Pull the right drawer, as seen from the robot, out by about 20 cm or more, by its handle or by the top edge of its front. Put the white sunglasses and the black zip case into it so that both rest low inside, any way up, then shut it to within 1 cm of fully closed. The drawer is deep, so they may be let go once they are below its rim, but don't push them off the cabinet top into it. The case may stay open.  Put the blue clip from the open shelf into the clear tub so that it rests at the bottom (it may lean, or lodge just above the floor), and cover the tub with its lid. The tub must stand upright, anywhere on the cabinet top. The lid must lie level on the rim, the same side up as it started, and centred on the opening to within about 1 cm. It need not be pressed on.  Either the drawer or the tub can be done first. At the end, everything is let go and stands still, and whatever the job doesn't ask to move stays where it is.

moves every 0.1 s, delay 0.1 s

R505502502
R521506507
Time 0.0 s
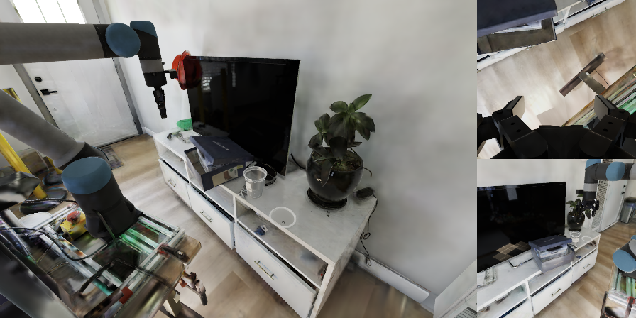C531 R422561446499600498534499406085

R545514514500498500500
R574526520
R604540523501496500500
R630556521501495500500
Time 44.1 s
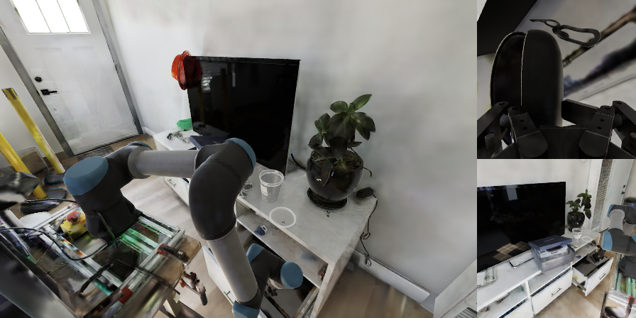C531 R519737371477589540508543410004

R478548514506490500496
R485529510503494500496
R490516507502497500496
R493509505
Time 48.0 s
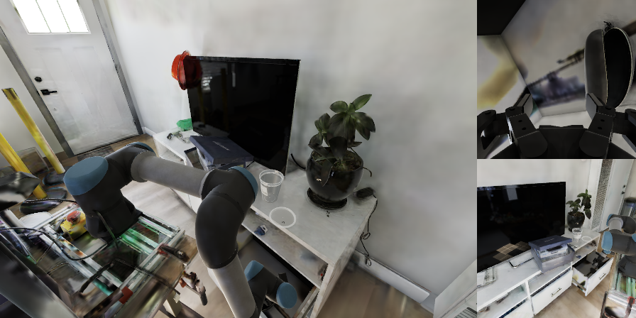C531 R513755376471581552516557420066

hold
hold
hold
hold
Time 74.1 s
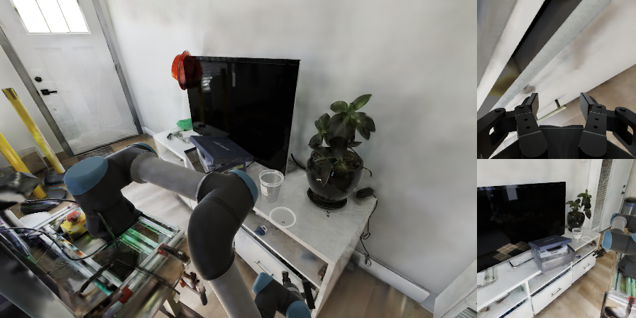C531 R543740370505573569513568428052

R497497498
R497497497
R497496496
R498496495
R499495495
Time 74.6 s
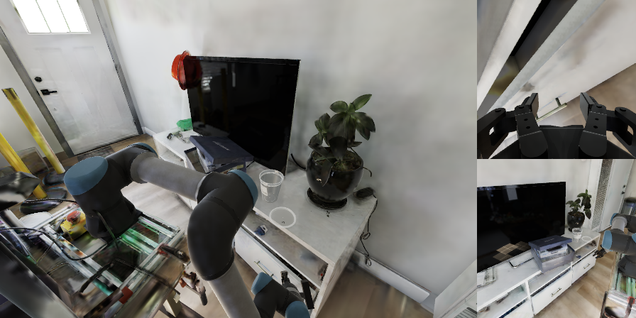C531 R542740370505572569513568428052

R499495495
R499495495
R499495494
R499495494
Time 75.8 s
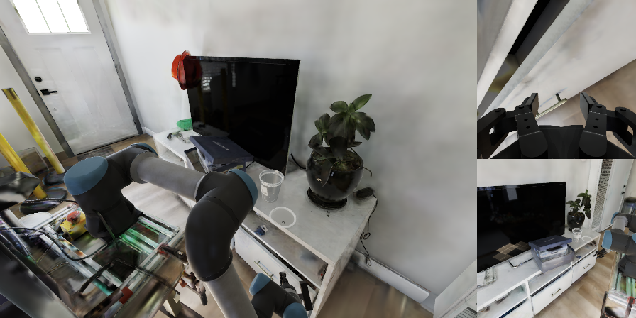C531 R540739369505572569513568428052

R501496496
R502497496
R502498497
R501499498
hold
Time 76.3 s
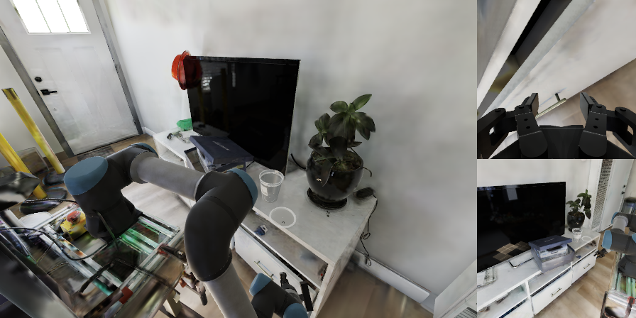C531 R540739368505572569513568428052

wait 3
R499501502
R497503505498499500500
R494506509495498500500
R490510514491497500500
R486512519487496499500
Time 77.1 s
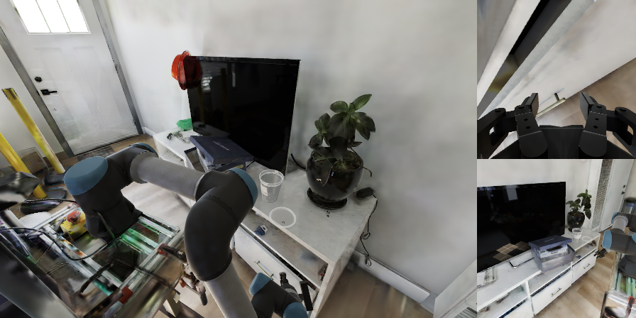C531 R540739368505573568514567427052

R482514523482495499500
R480514525479495498500
R477513527475495497500
R476510527473496495500
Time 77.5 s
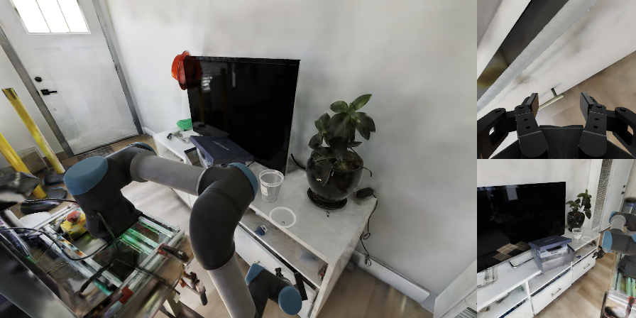C531 R536742373503582557517556419052

R475505526471497493500
R475499525469498491500
R476491524469499489500
R476483522468501487500
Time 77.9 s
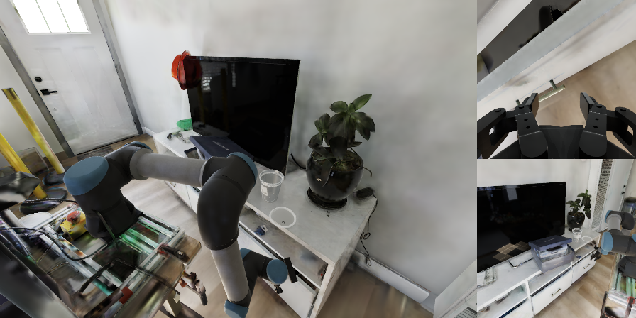C531 R530744379506593537522535409052

R476474520469503485500
R477465518470504483500
R477457517472506481500
R476449515474507479500
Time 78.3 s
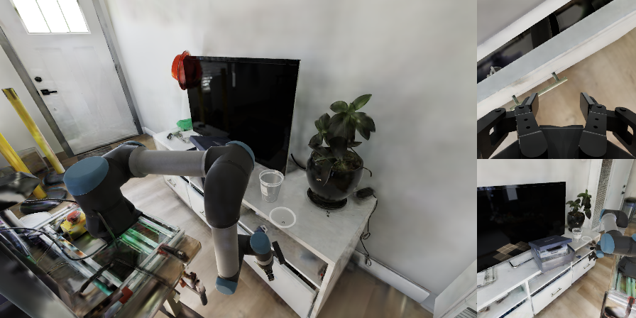C531 R524740384517598511523507403052

R476444514477508478500
R476440513479508477500
R476438511482509478500
R477439510485508479500
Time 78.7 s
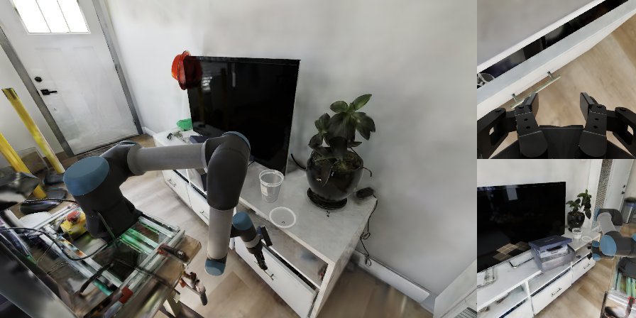C531 R519727387534593490516483403052

R478443508488508481500
R480449507490507483500
R483458506493506486500
R487468504495504489500
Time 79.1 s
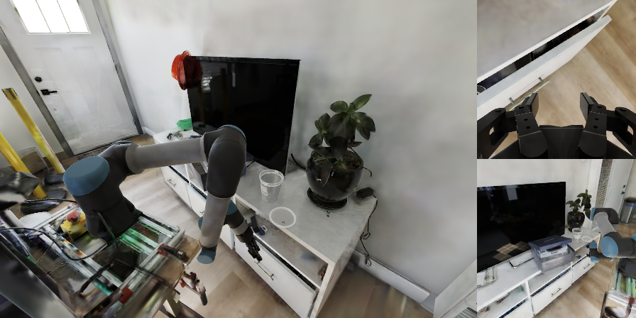C531 R513714389547585477506471405052

R492479503497502493500
R495488502498501496500
R497494502
R499497502
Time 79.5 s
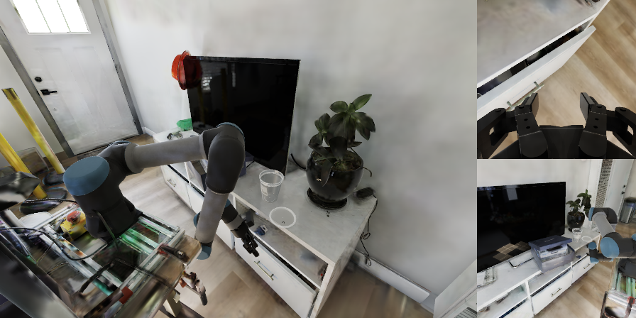C531 R511708389553581473501467406052

R499498502
R499499502
hold
hold
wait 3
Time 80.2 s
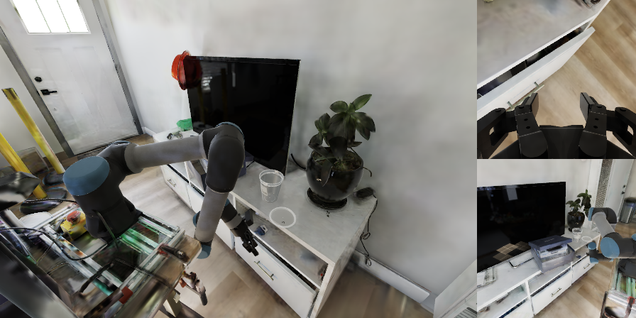C531 R511707390553580472501467406052

hold
R503502504502499498500
R508508518507496493500
R514515537514491487500
R515521558520486480500
R511523576525480474500
R502520587528476471500
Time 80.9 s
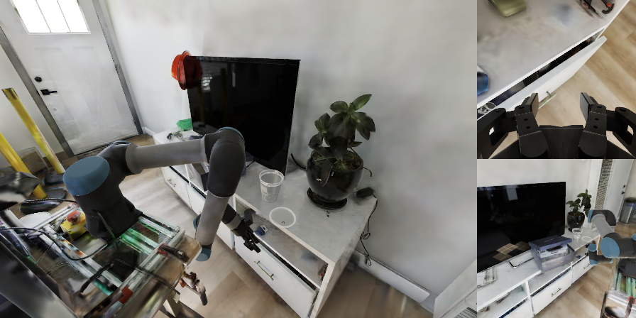C531 R514710397562576483504476403052

R490515589527474470500
R480510581524475473500
R476506564518479479500
R480504543512485486500
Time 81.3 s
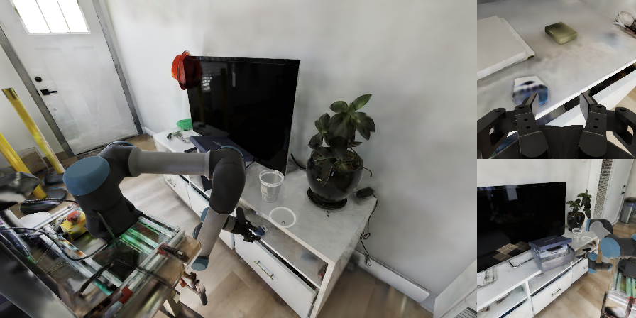C531 R514713417579559513520494402052

R485503525507491492500
R490503513504495496500
R494503506502498498500
R496503503
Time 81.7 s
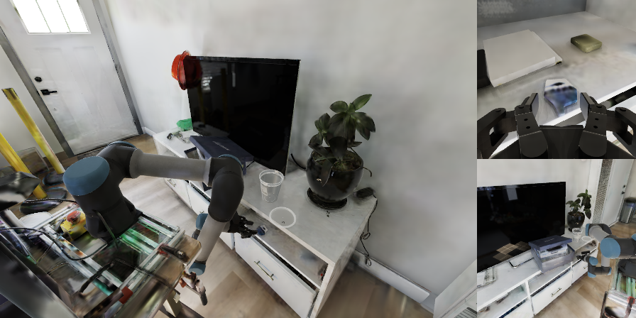C531 R511713425583550525529500404052

R497503501
R498503500
R498502500
hold
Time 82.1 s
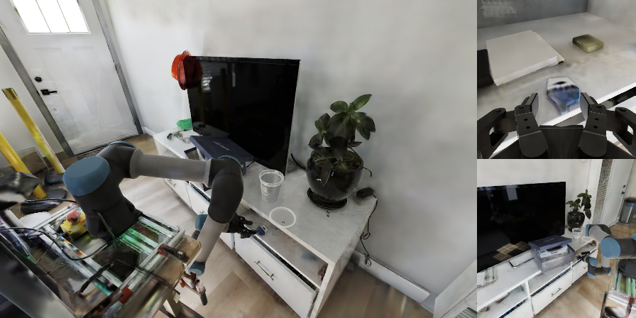C531 R510714426583549526530500404052

hold
hold
hold
R502501500500500500488
R503503500500500500488
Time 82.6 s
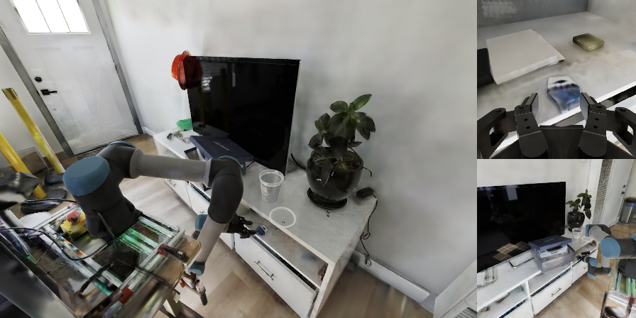C531 R510714426583550526530500404052

R504504501500500500488
R504504501
R504504501
R503503501
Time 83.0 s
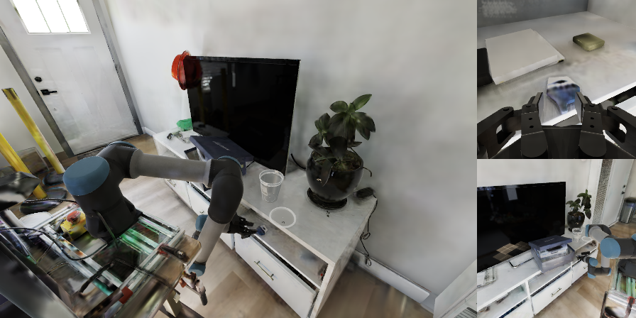C531 R510715426583550526530500405040

R502504501
R502504501
R502504501
R502504501
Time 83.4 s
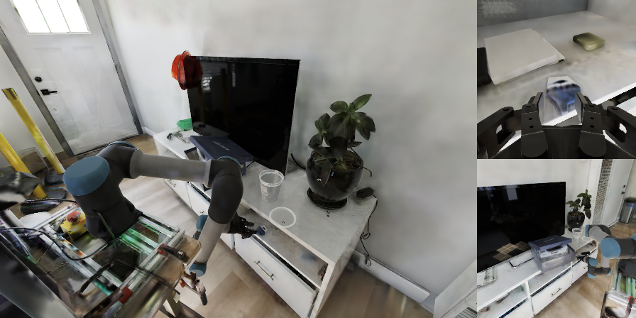C531 R511715426583549526530500405040

R502504500
R501504500
R501504500
R501504500
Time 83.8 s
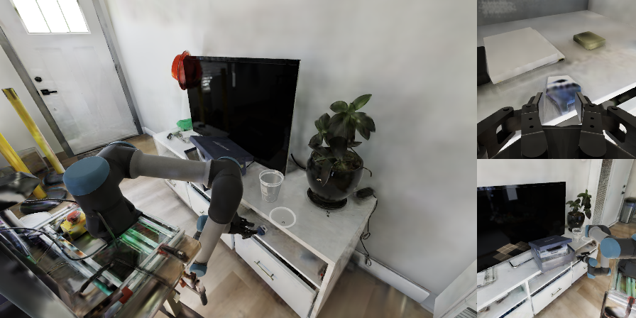C531 R511716426583549526530500405040

R501504500
R502504500
R502504501
R501504501
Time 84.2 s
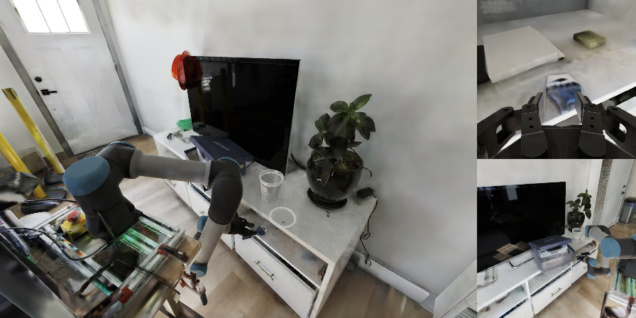C531 R512717426583549526530500405040

R501503501
R501502500
hold
hold
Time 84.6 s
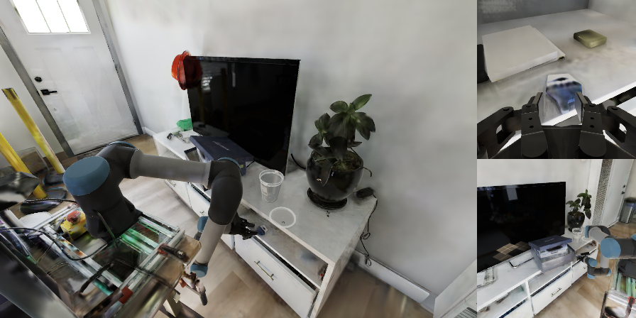C531 R512718427583550526530500405040

hold
R500500500500500501460
R500500500500500500460
R500500500500500500460
hold
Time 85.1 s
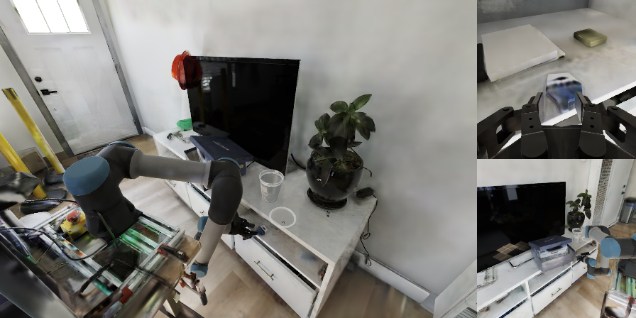C531 R512718427583550526530500405034

R500499500500500500472
R500499500500500500487
R500499500500500500487
R500499500500500500487
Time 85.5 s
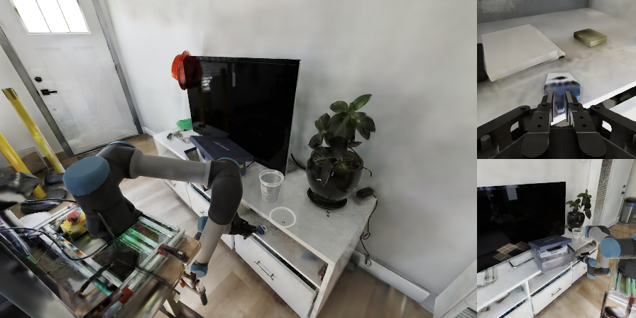C531 R512718427583550526530500405013

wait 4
R498494499
R495490498
R493485497
R491482496
R493485497
R495489498
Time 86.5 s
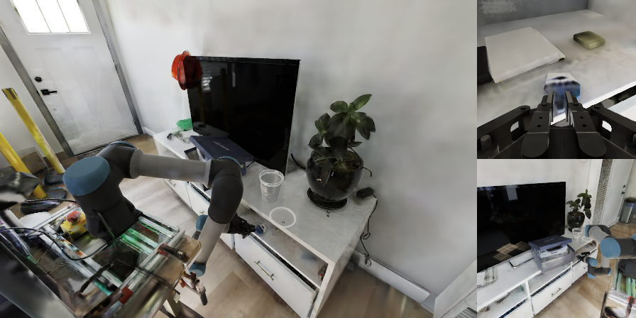C531 R510715426583550526530501405013

R497494499
R499497499
R500498499
hold
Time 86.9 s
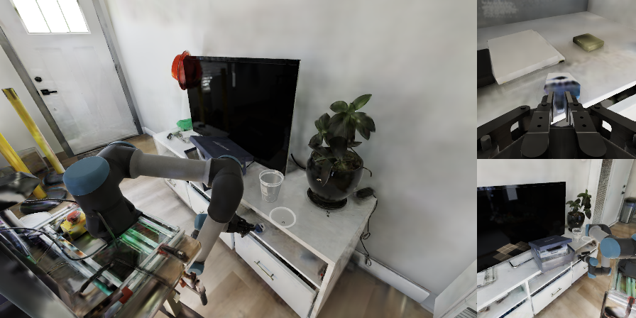C531 R509713426583550526530501405013

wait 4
R501499500499500501490
R504496498497502505490
R508490496494504510490
R508482494490506517490
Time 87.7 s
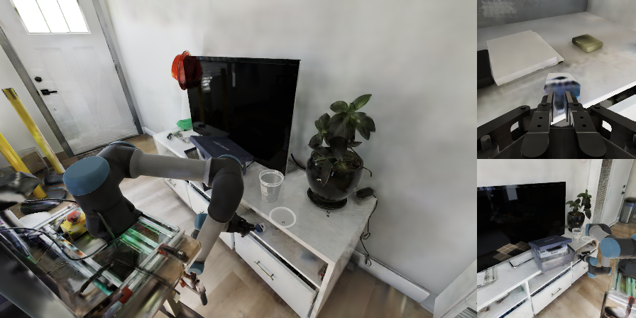C531 R510712425582551525529500404013

R503473491485507522490
R493464488481508527490
R478455485476508530490
R462447481473507532490
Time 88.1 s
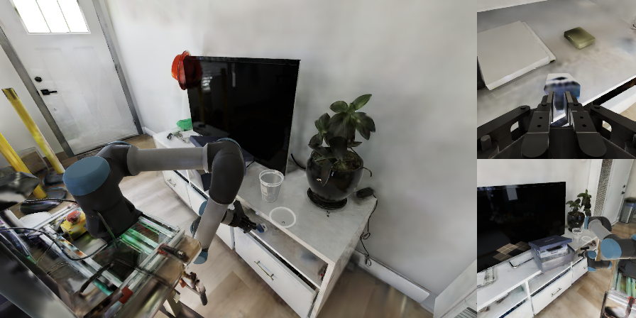C531 R511705423572569512523493403013

R446441477470505531490
R435439473470504530490
R430440472471502526490
R434447473475501522490
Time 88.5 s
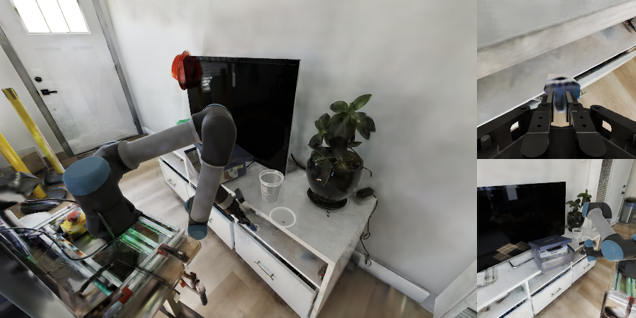C531 R501693418554584493522478405013

R447458478480500516490
R463472485487499511490
R477484492492499506490
R488492496496499503490
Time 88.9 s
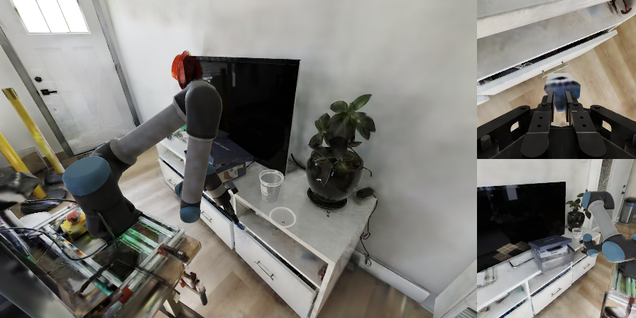C531 R488683412541588478526465410013

R493496499
R496498500
R498499500
hold
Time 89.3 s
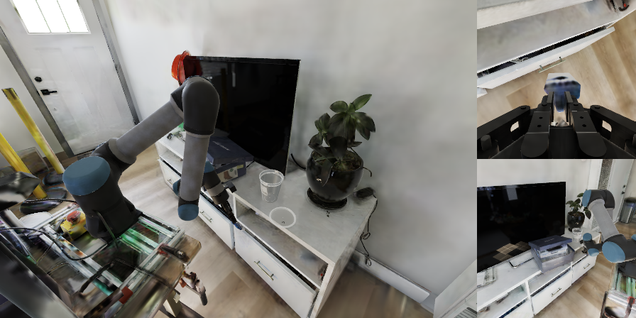C531 R486681412540589476527464411013

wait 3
R502499501
R506495502500500501490
R513487503
R522478505501500503490
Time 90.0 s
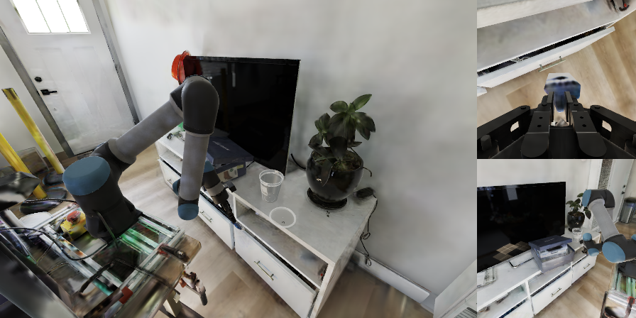C531 R486681412539589476528463411013

R529467507502499503490
R536456507503499504490
R539444507503499505490
R540433506504499506490
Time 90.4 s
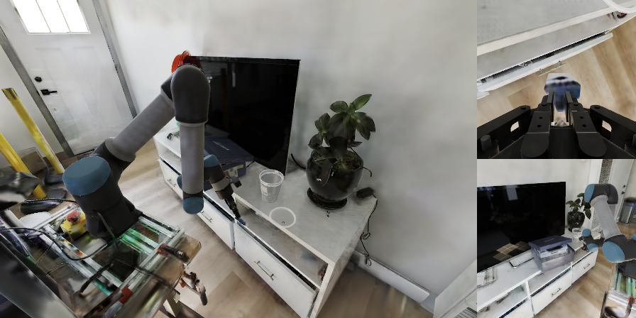C531 R492674413537590477529465411013

R538424505504499506490
R534416504504499506490
R529410502504499506490
R522407500504499506490
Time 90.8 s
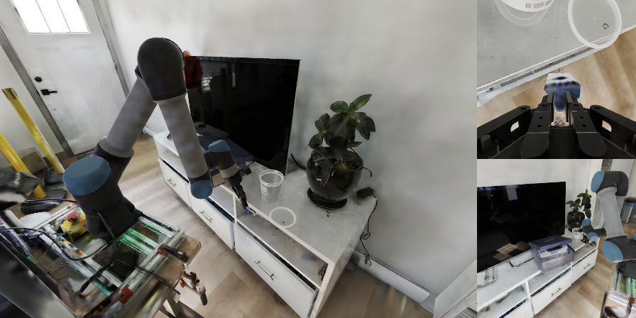C531 R501657415533592480532469410013

R514406499504499506490
R507409497504499505490
R501416497504499505490
R497426496504499504490
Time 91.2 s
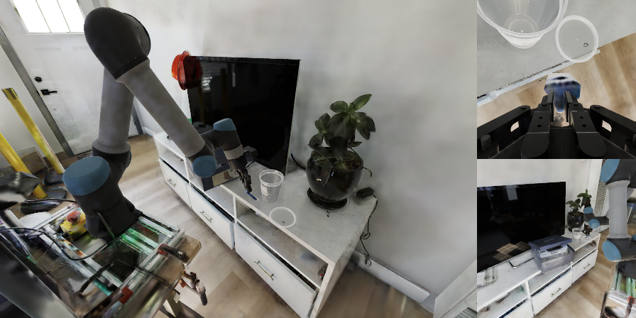C531 R505635415528594483535474410013

R495439496503500503490
R496455497502500502490
R497470497
R499483498
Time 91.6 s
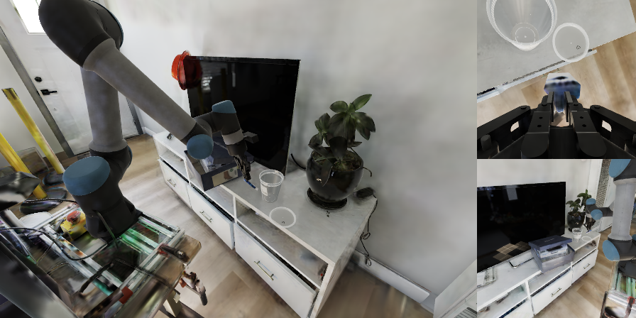C531 R503620415525596486536477410013

R501491498
R502495499
R502497499
R502498499
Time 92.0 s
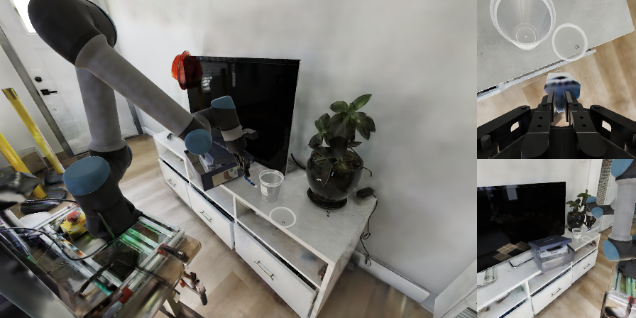C531 R503617415525596486536477410013

R502499499
R502499499
hold
hold
